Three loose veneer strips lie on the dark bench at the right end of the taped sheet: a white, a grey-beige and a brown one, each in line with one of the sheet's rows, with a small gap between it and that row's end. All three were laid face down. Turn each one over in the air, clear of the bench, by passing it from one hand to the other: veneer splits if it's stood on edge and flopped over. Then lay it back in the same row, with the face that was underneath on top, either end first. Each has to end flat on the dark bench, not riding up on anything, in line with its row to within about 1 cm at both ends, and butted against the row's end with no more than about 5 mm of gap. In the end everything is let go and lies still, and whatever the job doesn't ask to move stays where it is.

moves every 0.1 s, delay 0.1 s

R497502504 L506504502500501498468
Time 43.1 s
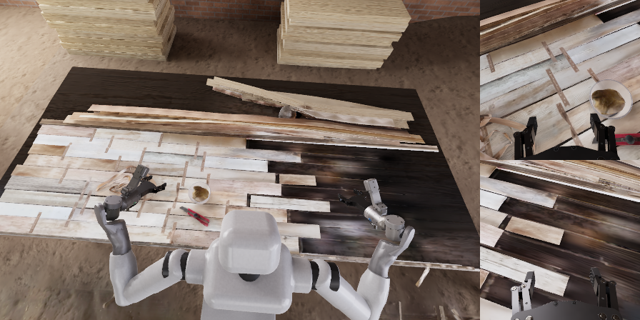C559 R627756361478559577596498529072e616757246 L411758375536559572589501455072e402761263

R494504508 L511507504500502496468
R486508518 L526514508499505492479
R481512526500499500500e506499512 L539520511499508488495e502503502
R474517533495489493500e527476521 L552523513499509484500e505506504
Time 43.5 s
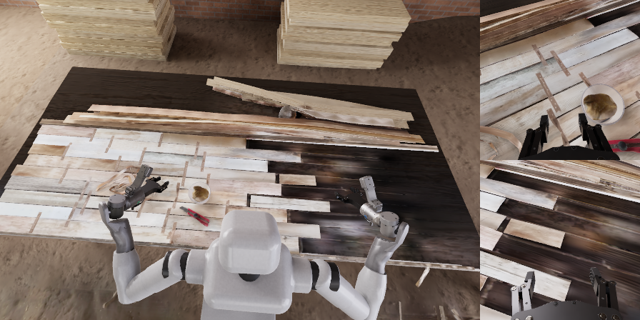C559 R623758366478559577596498529072e618756250 L419761378545556570586493450041e404763265

R472522535489480486500 L556528512497509484500
R472523536487476483500 L564523511497510482500
R474523536487477483500 L565519510497510481500
R476524536487478483500 L566515508497509481500
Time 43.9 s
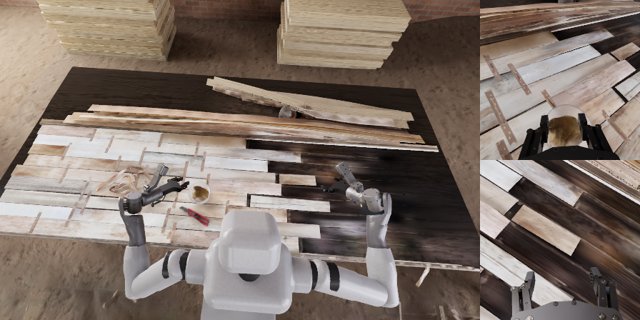C559 R610769381470576558580487558072e631741266 L446772383569542559572468439041e410769269

R477524537487477482500e501477577 L567513506496508482500
R475527540486473481500e487491587 L568510503496508482500e524516513
R470529545485470479500e475493595 L568508501495508482500e525515511
R468533545485469478500e468482596 L568509497493507483500
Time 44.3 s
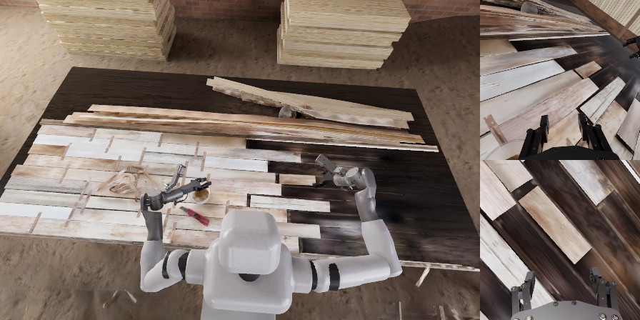C559 R603782392473590535558486581072e630732291 L473777384583526549555448435041e421777275

R469533542485470478500e462468590 L569506495492507483500
R478535533486472479500e457466577 L568504492491507484500
R486538526488475480500e449474565 L567504490491507485500
R492537515490481485500 L567504486490507486500e532508504
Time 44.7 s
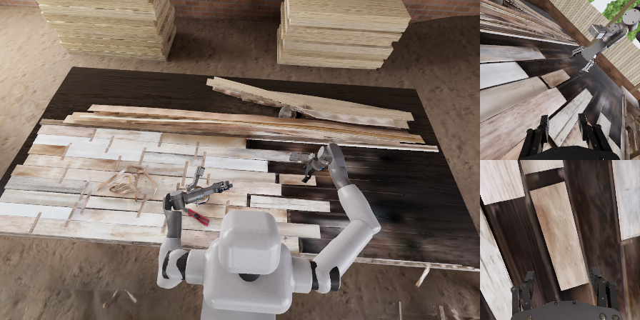C559 R592798405490599508517494598072e617726320 L501779381592512538535430438041e435783278

R495536507492486488500 L567505484488508487500e529506503
R498527501496493494500 L565506479487508489500
R497518497498498498500 L564506477487508490500
R502508498e499494502 L562507472486508491500
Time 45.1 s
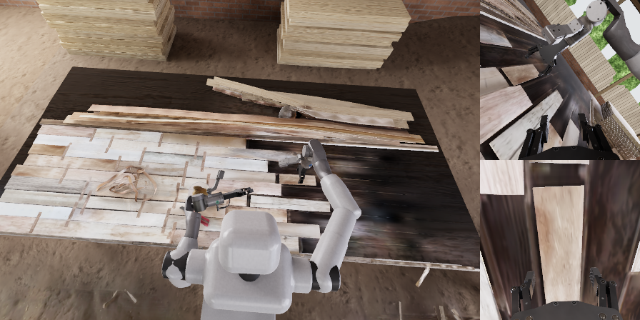C559 R590808407500600500504500600072e605725330 L524782374596503528518417448041e447785278

R500503499e500490503 L561509469485508493500e522501495
R503498502 L553509469487507495500e514500495
R501499501 L545513469489507498500
L530508478492505499500
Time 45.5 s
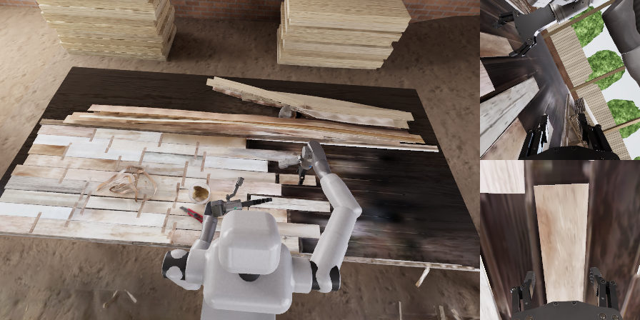C559 R591810406501600500504500600072e605724331 L546785362598500518507407464041e456785276

L519504485495504499500
Re500491502 L508502494e494500502
Re500491501 L503501497e491501503
R503499501
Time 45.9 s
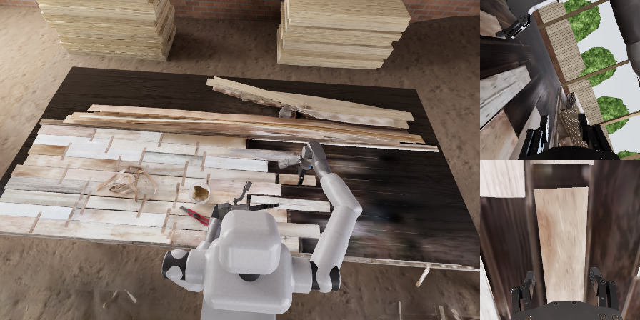C559 R591810406501600500504500600072e605722331 L553787357599500514504405469041e459785275

hold
R499501499
hold
hold
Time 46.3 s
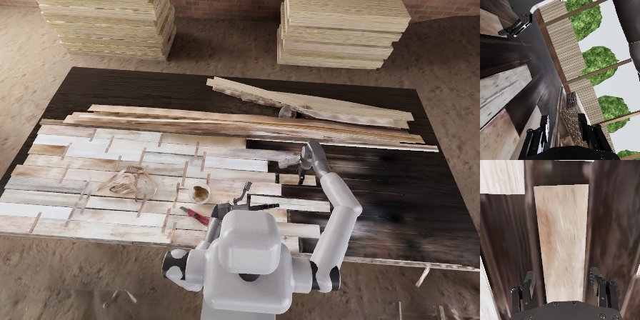C559 R591810406501600500504500600072e604722331 L553787357599500513504405469041e458785275

hold
hold
hold
R500503500
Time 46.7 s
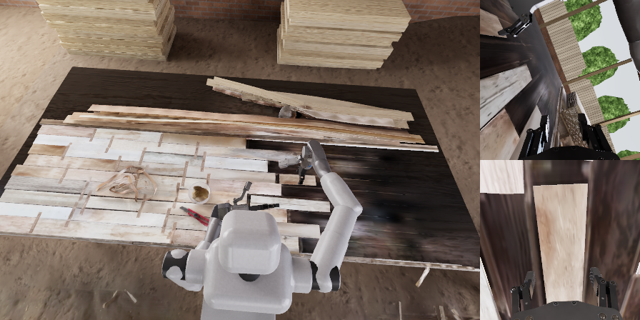C559 R591810406501600500504500600072e604722331 L553787357599500513504405469041e458785275

R500505500
R501507500
R501507499
R500506499e499496501
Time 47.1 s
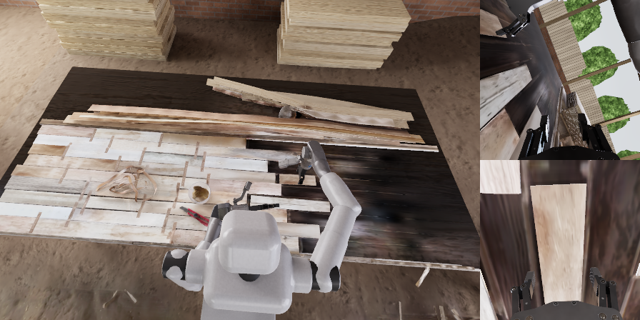C559 R591811407501600500504500600072e604722332 L553787357599500513504405469041e458785275

R500506499500500501500e499494502
R503503500
R503503500
R501504500
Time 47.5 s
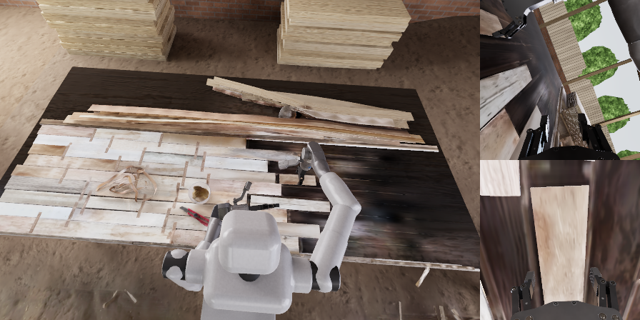C559 R591813407500600500504500600072e603721332 L553787357599500513504405469041e458785275

R500504499
R500505498
R500506499
R500506499e497496503
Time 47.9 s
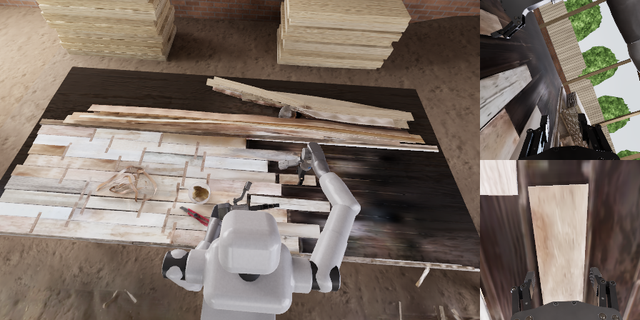C559 R591814407500600501504499600072e603721332 L553787357599500513504405469041e458785275

R500506499e497495503
R504502500
R502501500
R500502500
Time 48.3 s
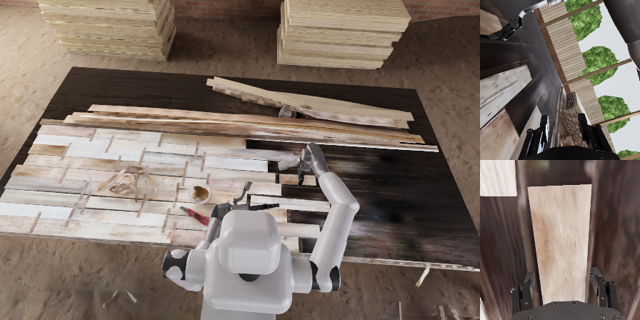C559 R591816407500600500504500600072e602721333 L553787357599500513504405469041e458785275

R500502500500501500479
R500502499500501500479
R500501499500500500487
R500501499500500500490
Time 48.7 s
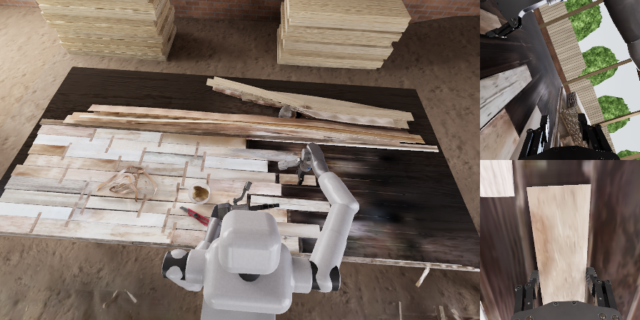C559 R591816407500600501505499600062e602721333 L553787357599500513504405469041e458785275

R500501499500500500490
R500501499500500500490
hold
hold
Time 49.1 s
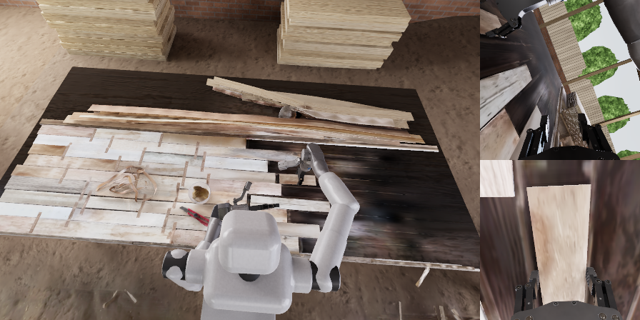C559 R591816407500600501505499600062e602720333 L553787357599500513504405469041e458785275

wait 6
R500496499
R500491498
R501478496
R503467494 Le484500506
R504461485504498500490 Le479500508
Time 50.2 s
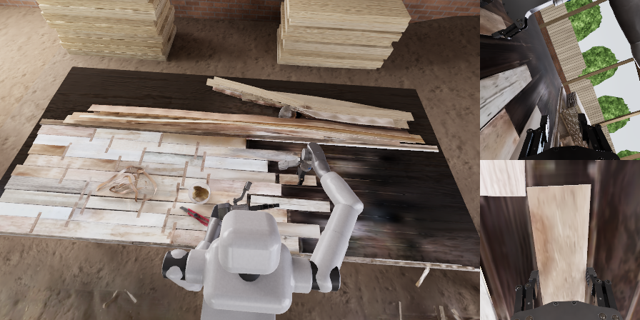C559 R591810404500600500505500600062e608716329 L553786357599499514503405470041e457785276

R504461476507496500490 L500504499
R505465468508495501490e544470460
R504470464509495501490e540475455
R505475460509495500490 Le476499510
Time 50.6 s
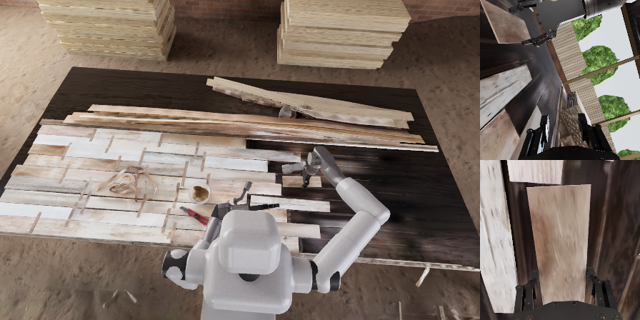C559 R592797392499599510499490599062e623707315 L553787357599500513504405469041e452785278

R504478458509494501490 Le473498512
R504482457509494501490 L505504499
R505484457510495501490 L511499501
R503487461509496501490 L518499503
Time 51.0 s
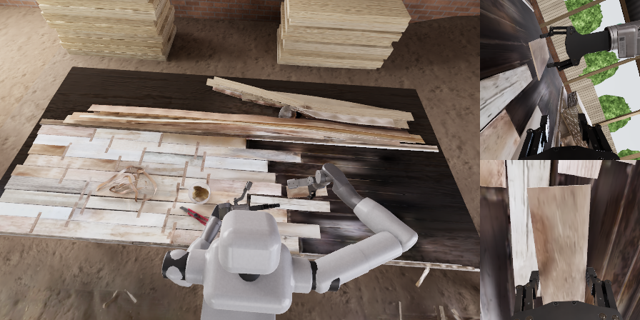C559 R594790374497597523490477597062e634705293 L555787357599500513504405469041e449785281

R503490465507496501490 L523500505e498499517
R502493476505497501490 L521499504e495498518
R501495485504499501490 L515501502
R501497495 L507502501
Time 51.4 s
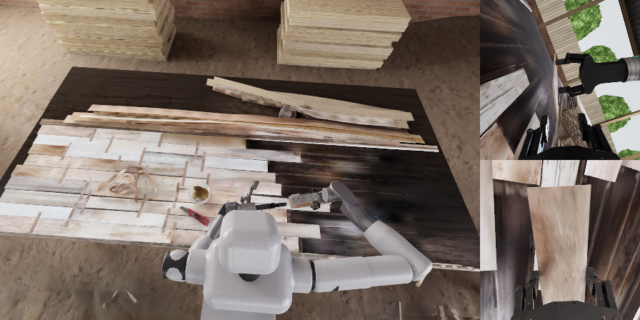C559 R595787363495595530487469594062e639707277 L563787358599500513504405468041e452785285

L502501501
R501498502 L499502501
R501498502 L499501501
R501498502 L499501501
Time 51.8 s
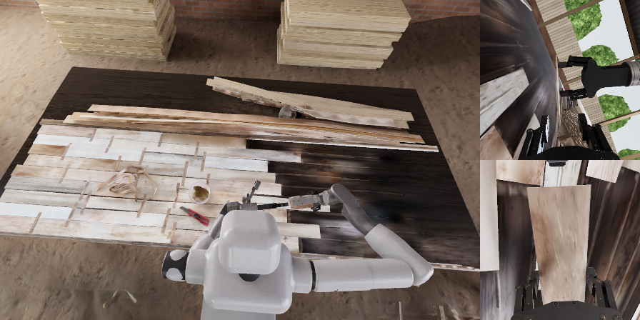C559 R595787362495595531487469594062e639708275 L564787358599500513504405469041e452785285

hold
hold
hold
hold
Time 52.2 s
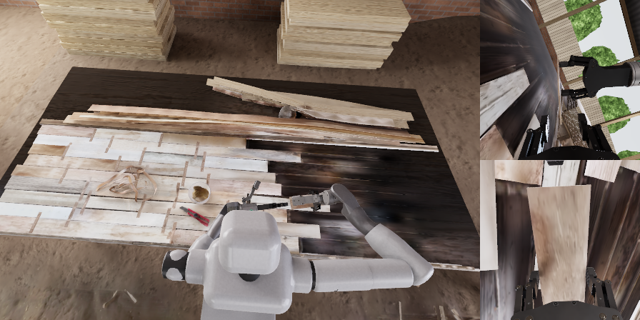C559 R595787363495595531487468594062e639708275 L564787358599500513504405469041e451785286

hold
hold
L508500502
L517500503
L526499503
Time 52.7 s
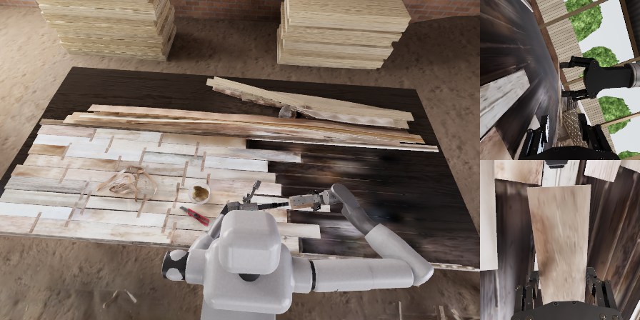C559 R595787363495595531487468594062e639708275 L567787359599500514504405469041e453785288

L531499504
L524499503e505497517
L515500502e496497517
L506504500500500502460
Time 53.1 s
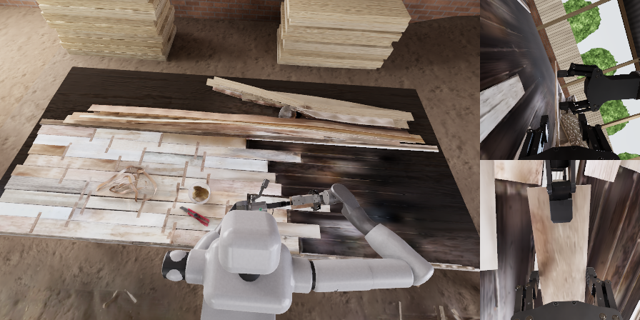C559 R595787363495595531487468594062e639708275 L576787361599499514504405469041e457784292

L502502499500500501460
L500499499500500500473
L500500499500500500493
hold
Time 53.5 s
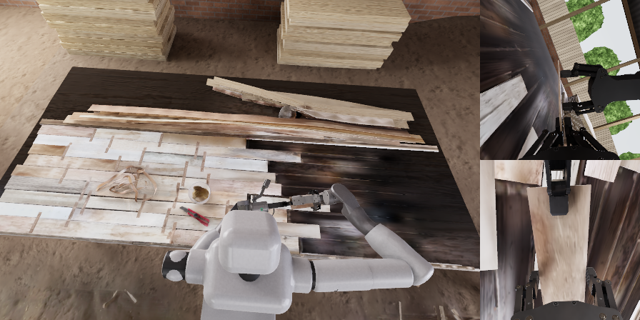C559 R595787363495595531487468594062e639708275 L577787360599501514505405469003e456784293

hold
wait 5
R500500500500500500514
R500500500500500500512
R500500500500500500509
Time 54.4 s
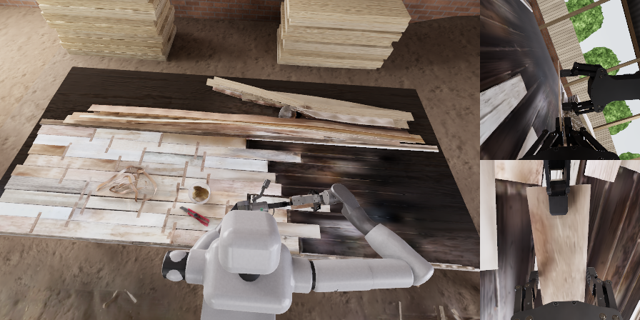C559 R595787363495595531487468594070e639708275 L577787360599500514505405469003e456784293

hold
hold
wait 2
R500488495
R500475491
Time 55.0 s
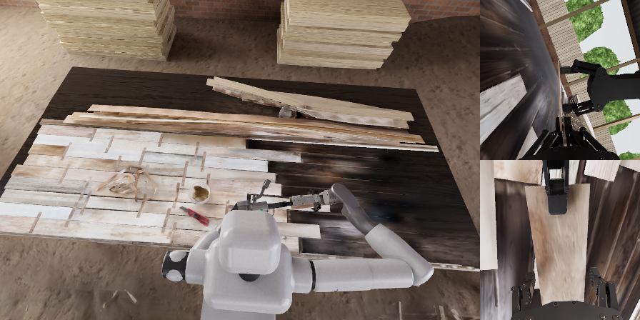C559 R595786362495595531487469594072e639708274 L577787360599500514505405469003e456784293

R501474494 L500500501508500501498
R501480497 L500500501516500502498e484496516
R500490498 L500500500527500504498e478494521
R499496500 L500501498537501506498
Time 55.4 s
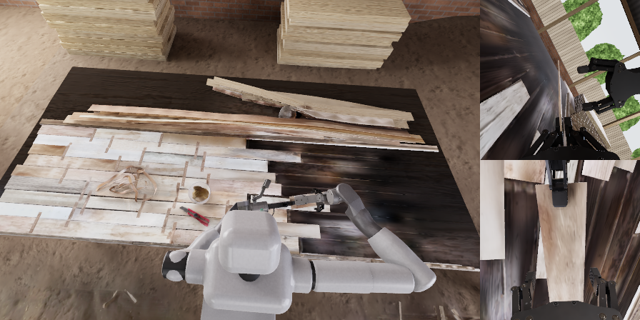C559 R595778360495595531487468594072e639709270 L576787361599500515508415448003e452783298

L501498497545502507498
L501499498551501508498
L501498498552501508498
L501499497552501508498
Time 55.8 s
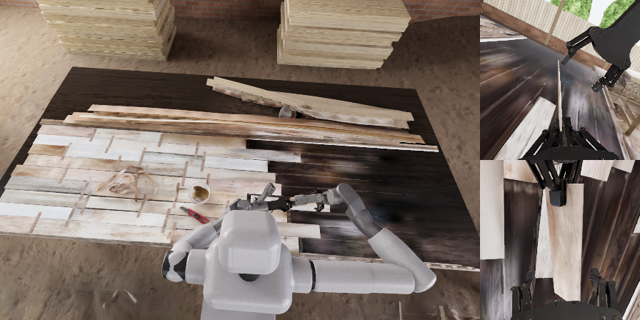C559 R595777360495595531487468594072e639709270 L577787361599501515514472405003e445780305

L500498498552501507498e493495509
L500499497552501507498e495496507
R500501500 L500500499551500508498
L500500499552501508498
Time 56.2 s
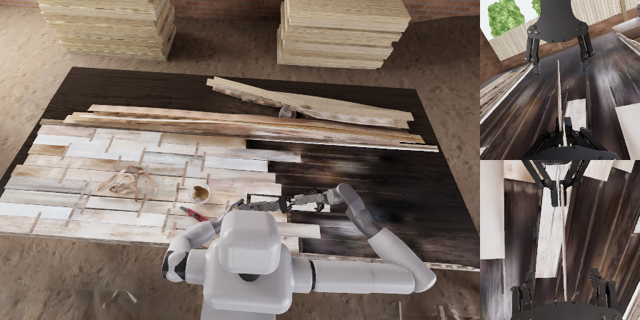C559 R595777359495595531487468594072e639709270 L577787361599500515513541410003e442777309

R500503501 L500499499552501507498
R500505502 L500500499552501508498e497495507
R500506501 L500500499550501508498e498496506
R500507501 L500499500549500507498
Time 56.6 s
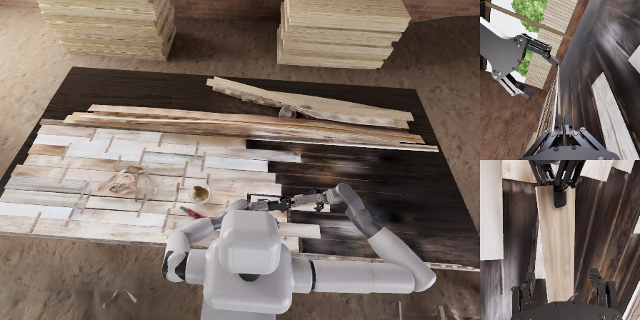C559 R595778360495595531487468594072e639708271 L577787360599500514503597476003e440774314

R500507501499500499500 L500500500541500506498
R501506501 L500500499531501505498
R501505501 L500500500521500503498
R501504500 L500500501514500502498
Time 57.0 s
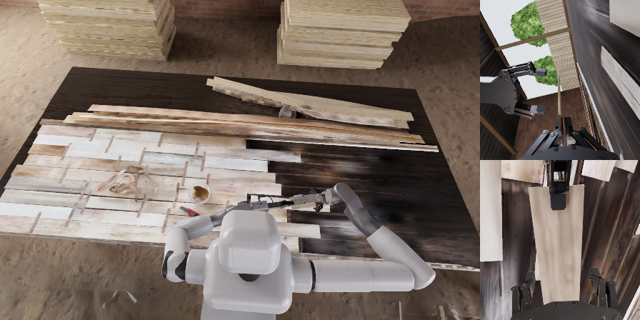C559 R595780361496595531487469594072e639708272 L577786360599500514497597525003e439772317

R500503500 L500501500507500501498
hold
hold
hold
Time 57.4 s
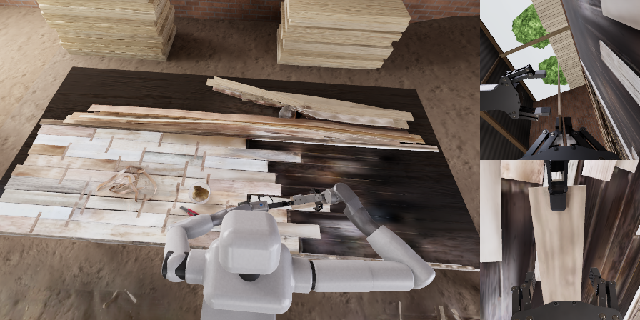C559 R595781361496595531487469594072e639708273 L577787360599500514496595531003e439771318

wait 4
R500502500
R500505501
R500506501
R500506501
R500505501
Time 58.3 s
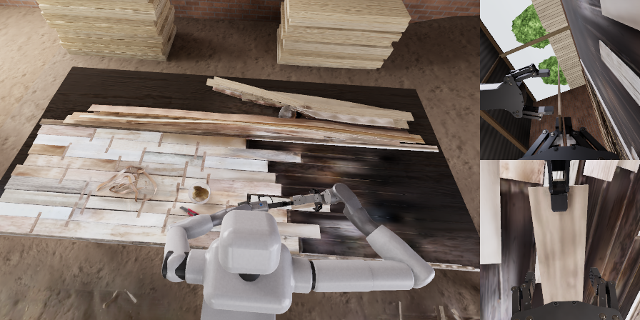C559 R595783361496595531487469594072e639708273 L577787360599500514496595531003e439771318

R500503500
R500503500
R500503501
R500504501
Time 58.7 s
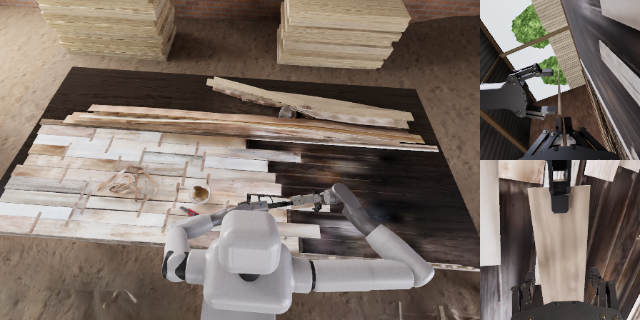C559 R595784362496595531487469594072e639708274 L577787360599500514496595531003e439771318

R500504501
R500504501
R500504501
R500504501
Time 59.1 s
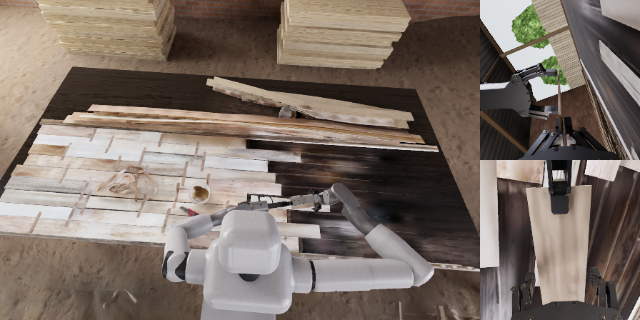C559 R595786362496595531487469594072e639708275 L577787360599500514496595531003e439771318

R500503500
R499503500
R499504501
R500503501
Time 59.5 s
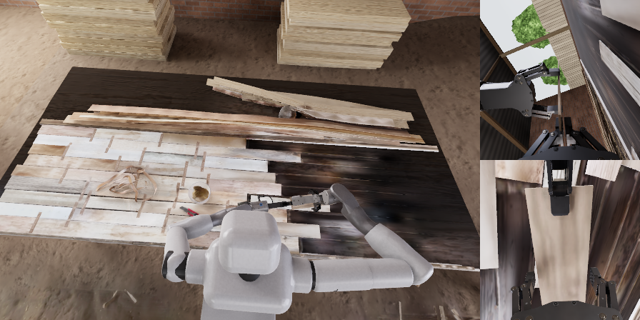C559 R595787363496595531486469594072e639708275 L577787360599500514496595531003e439771318

R500501500500500501479
R499500499500500501479
R500500499500500500487
R500500499500500500490
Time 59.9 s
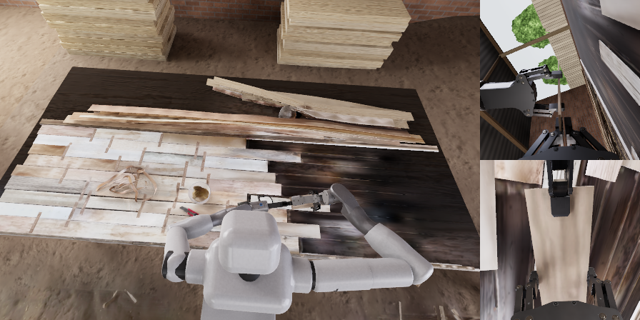C559 R595787363496595531487469594062e639708276 L577787360599500514496595531003e439771318

R500500499500500500490
R500500500500500500490
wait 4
L500500500499500500528
L500500500499500500528
L500500500500500500521
L500499500500500500505
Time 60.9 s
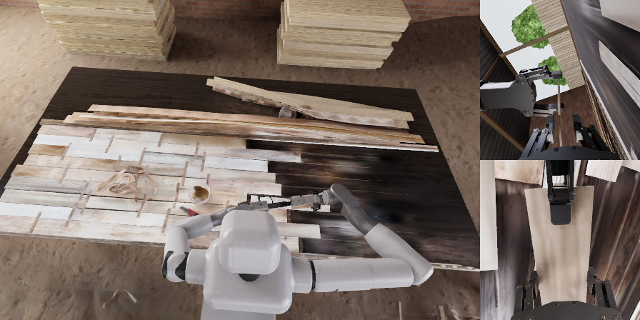C559 R595788363496595531487469594062e639708276 L577787360599500514496595530027e439771318

hold
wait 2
R503500503499501500490 L487500499
R506501507 L474500497
R504502520497502499490 L455502494
